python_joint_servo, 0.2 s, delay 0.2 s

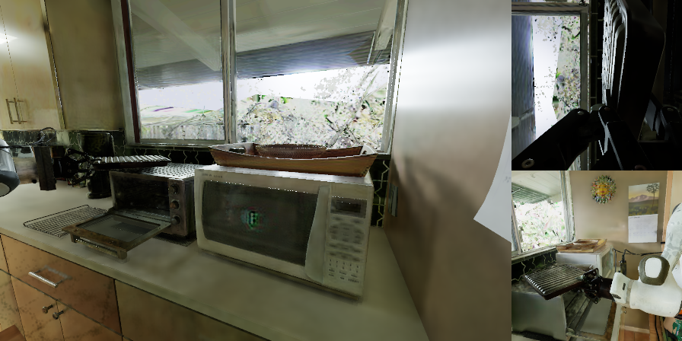R joints 23 -14 38 -141 -98 111 44, 438 354 296, 99 -15 -2, -2 1 -100, 32. Camera 31 -590 422, 86 47 -18, 48 -88 0
arm.servo_j([0.408, -0.246, 0.668, -2.463, -1.707, 1.941, 0.760])
arm.gripper.move(0.032)

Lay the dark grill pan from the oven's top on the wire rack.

arm.servo_j([0.504, -0.249, 0.743, -2.416, -1.799, 2.076, 0.769])
arm.gripper.move(0.000)
